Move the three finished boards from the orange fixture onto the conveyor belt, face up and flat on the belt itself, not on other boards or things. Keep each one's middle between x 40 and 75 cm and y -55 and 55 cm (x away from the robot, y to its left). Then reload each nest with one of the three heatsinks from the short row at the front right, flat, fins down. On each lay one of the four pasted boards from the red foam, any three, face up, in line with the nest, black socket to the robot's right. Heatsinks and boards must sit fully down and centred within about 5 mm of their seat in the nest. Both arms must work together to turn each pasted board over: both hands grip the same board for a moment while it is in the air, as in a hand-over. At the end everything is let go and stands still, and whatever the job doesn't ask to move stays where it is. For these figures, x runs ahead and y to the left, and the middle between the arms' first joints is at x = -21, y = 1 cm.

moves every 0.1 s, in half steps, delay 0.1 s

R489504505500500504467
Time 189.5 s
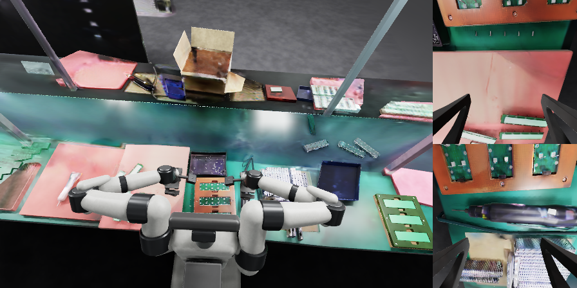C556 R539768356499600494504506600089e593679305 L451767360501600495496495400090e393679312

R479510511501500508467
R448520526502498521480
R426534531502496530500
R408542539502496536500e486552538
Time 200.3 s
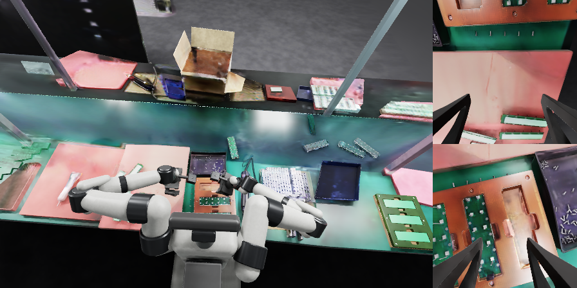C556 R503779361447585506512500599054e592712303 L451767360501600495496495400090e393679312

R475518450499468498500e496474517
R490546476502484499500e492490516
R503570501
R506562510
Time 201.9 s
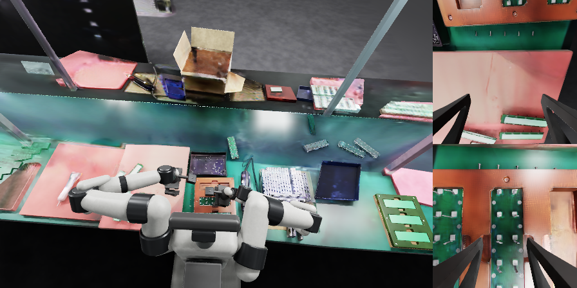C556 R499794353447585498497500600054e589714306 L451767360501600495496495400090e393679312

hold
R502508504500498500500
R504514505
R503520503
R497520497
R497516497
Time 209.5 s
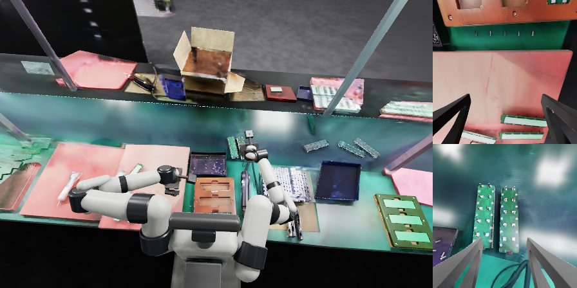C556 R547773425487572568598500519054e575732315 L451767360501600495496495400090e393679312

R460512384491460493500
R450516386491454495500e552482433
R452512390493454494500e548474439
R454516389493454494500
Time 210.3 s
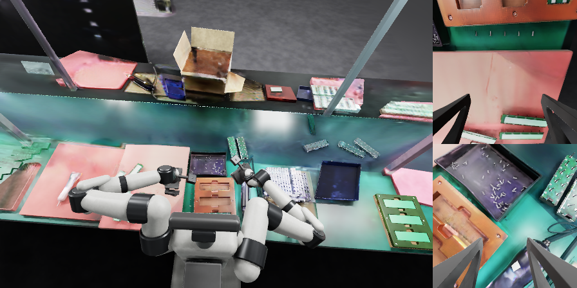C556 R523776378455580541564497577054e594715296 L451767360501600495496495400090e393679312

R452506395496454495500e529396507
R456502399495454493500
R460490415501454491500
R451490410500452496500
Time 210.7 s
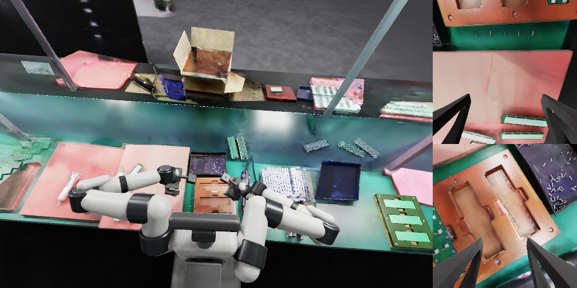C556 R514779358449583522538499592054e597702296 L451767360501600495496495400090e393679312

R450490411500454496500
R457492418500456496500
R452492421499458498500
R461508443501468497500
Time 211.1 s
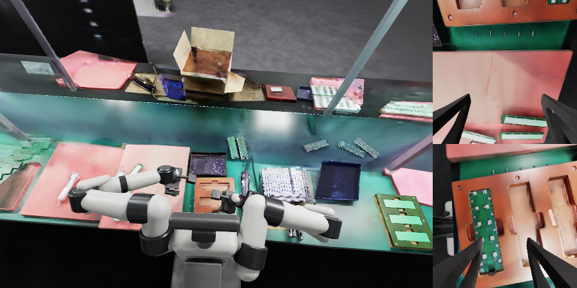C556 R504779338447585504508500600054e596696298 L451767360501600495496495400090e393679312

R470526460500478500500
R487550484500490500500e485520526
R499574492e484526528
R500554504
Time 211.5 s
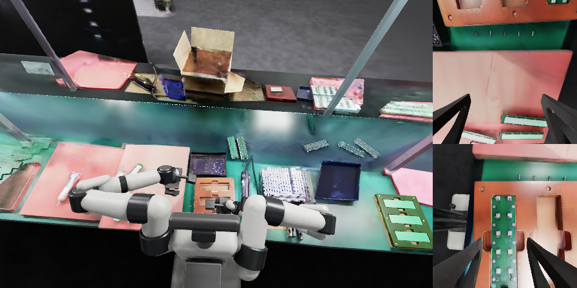C556 R501789331448585496498503600054e594699301 L451767360501600495496495400090e393679312

R494528511
R497522503
R501522502
R499512503e494500511
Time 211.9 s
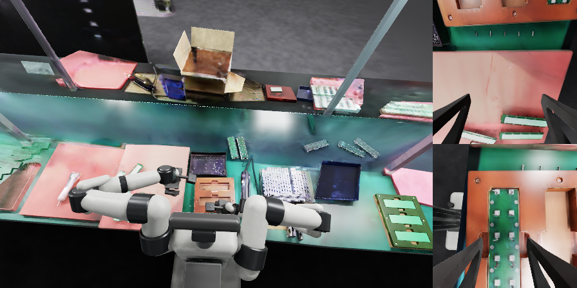C556 R500793332447585497497501600054e592703303 L451767360501600495496495400090e393679312

R498504505e496496510
hold
hold
hold
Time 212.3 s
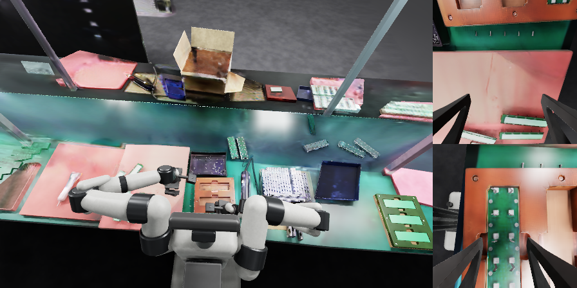C556 R500794333447585498497501600054e592703304 L451767360501600495496495400090e393679312

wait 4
R501508497
R501516497500498500500
R501522497
R499522498
R498518496
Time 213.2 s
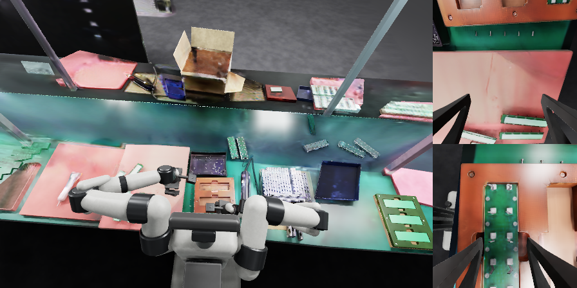C556 R500797333447585498497501600054e591704305 L451767360501600495496495400090e393679312

R498512496
R498506501500500500479
R501502502500500500479
R501500502500500500489e498494505
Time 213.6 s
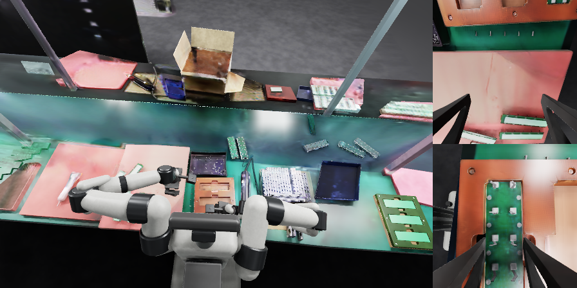C556 R500799332447585497497501600044e591705305 L451767360501600495496495400090e393679312

R501500502500500500491
R502502504502500499491
R501502502502500499491
R502502504
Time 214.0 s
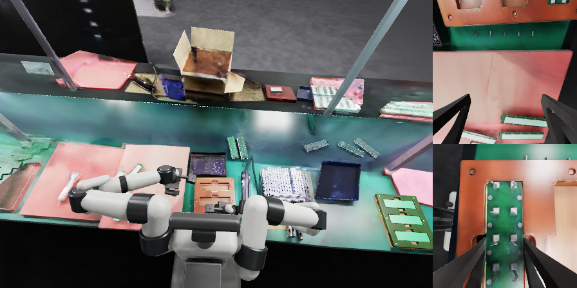C556 R500799332447585497497502600044e591705305 L451767360501600495496495400090e393679312

R502502504
hold
R502502504
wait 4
R501490502
R501478502
R502458504
R499440503
R503424507
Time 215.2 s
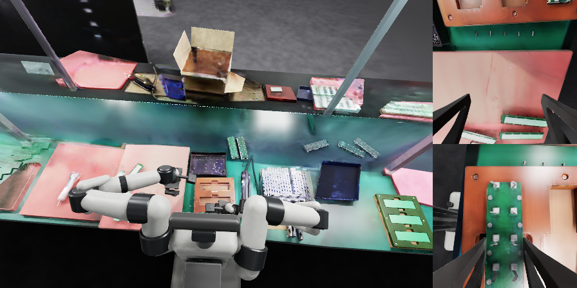C556 R500792333447584498497500600044e592700305 L451767360501600495496495400090e393679312

R508416510500504500490
R523438529501514502490e507432491
R539466551503522503490e503444492
R562490585507532501490
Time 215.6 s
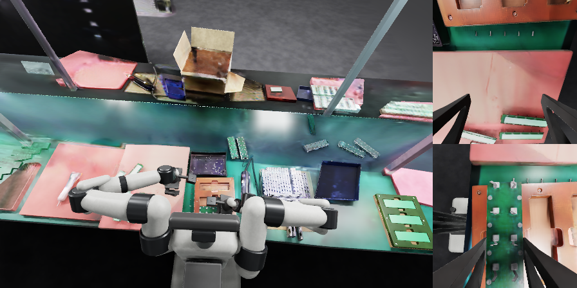C556 R503780337445583502505501600044e594690303 L451767360501600495496495400090e393679312

R569500597507540501490
R573502602508542503490
R569504592504540505490
R571508592502542506490
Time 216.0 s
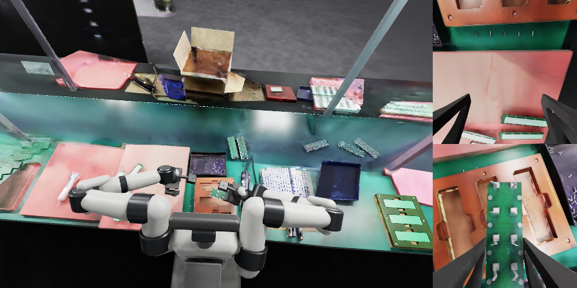C556 R519779361447581524537497593044e595687302 L451767360501600495496495400090e393679312

R568504595504542505490
R567504593504540505490
R564504595507540506490
R562504596507540506490
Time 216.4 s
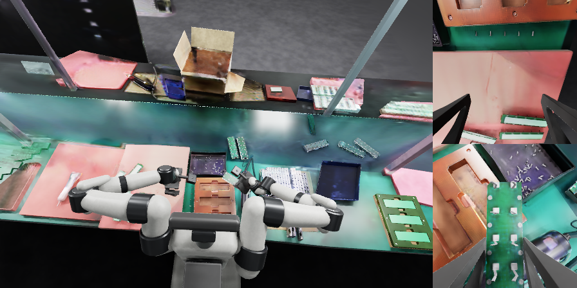C556 R535780382455578543564495577044e594690304 L451767360501600495496495400090e393679312

R562504596505540507490
R562502597505540507490
R560502596505540507490
R560504596507540506490
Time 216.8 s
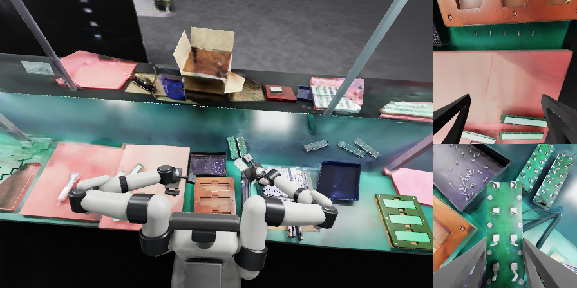C556 R547781399465575556582496557044e593695308 L451767360501600495496495400090e393679312

R562504596507540506490
R561506594505540507490
R559506595503540507490
R557506595502540506490
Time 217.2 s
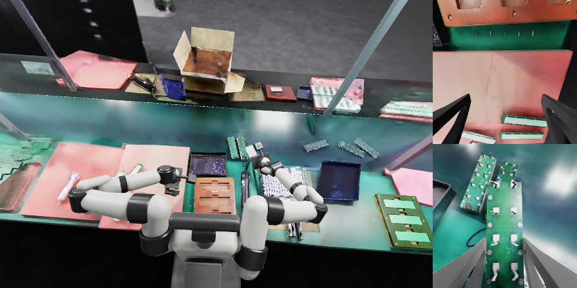C556 R562782419481571567595498530044e588704315 L451767360501600495496495400090e393679312

R557504595504538505490
R539518583505530507490
R525532574504522505490
R502556558501508502490
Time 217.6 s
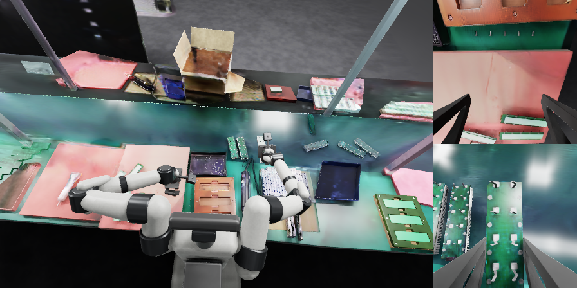C556 R576788437497570572600500505044e575713327 L451767360501600495496495400090e393679312

R486568545
R480556530
R480538519
R484524513
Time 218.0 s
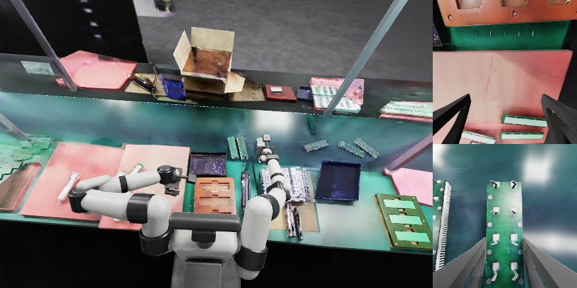C556 R575798442497570572600500504044e564717335 L451767360501600495496495400090e393679312

R486528504
R489520500
R490512496
R491508495
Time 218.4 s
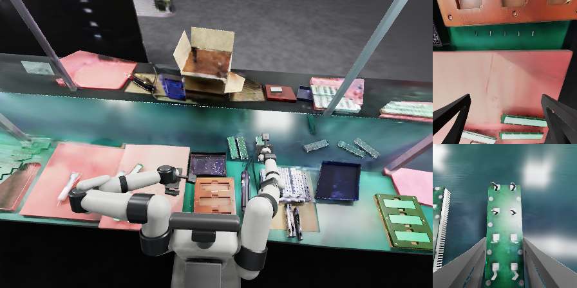C556 R575799444497568573600500504044e559717338 L451767360501600495496495400090e393679312

R496508495
R498508494
R497506497
R498506496
R496508495
R498506496
R500506496
R498506496
R498506496
R498506496
R498504496501500502514
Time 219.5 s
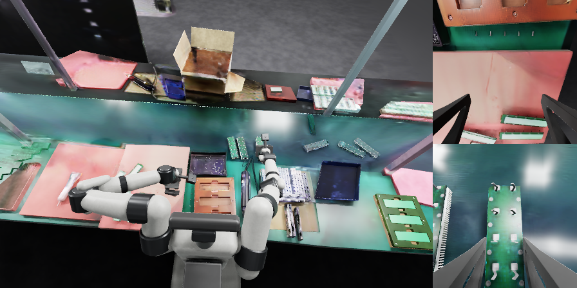C556 R574799444496568573600500505044e559718338 L451767360501600495496495400090e393679312

R498504496500500500513
R502502499500500500510
R506488508
R503488507
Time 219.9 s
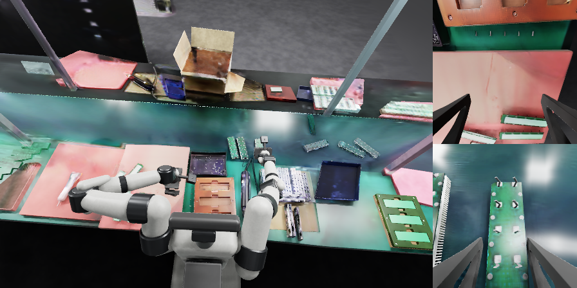C556 R574802442495569572600501505055e560719337 L451767360501600495496495400090e393679312

R500492504
R502484495
R504472488
R514440472
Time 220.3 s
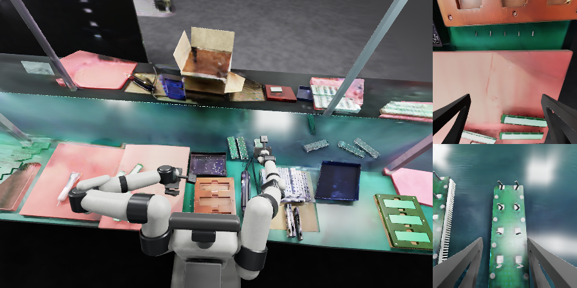C556 R571800441494569572600502507055e565716334 L451767360501600495496495400090e393679312

R521418457
R528414432
R532418415498504494500
R532432395496504495500
